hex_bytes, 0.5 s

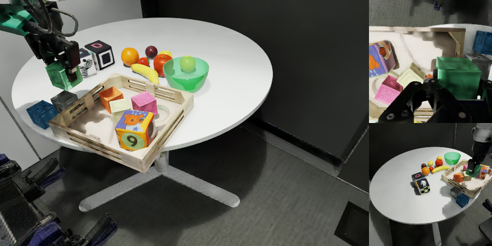R -298 305 517, -1 100 0, -90 -1 44, 48. Camera 475, -1 67 74, 100 2 0

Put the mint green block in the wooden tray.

84B61BA3F81581A802E94
